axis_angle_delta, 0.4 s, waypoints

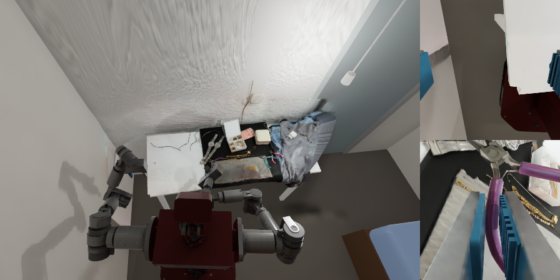R 442 -76 121, 74 -14 -65, 41 -68 61, 9. L 381 368 116, 1 -2 -100, 8 -100 2, 74. Camera -122 -37 1321, 54 -1 -84, 2 -100 3

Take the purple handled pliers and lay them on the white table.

right position: 0.0 0.0 0.0; gripper: 0.0
left position: 6.4 -13.6 -0.1; rotation: -0.57 -0.18 0.80 22.6
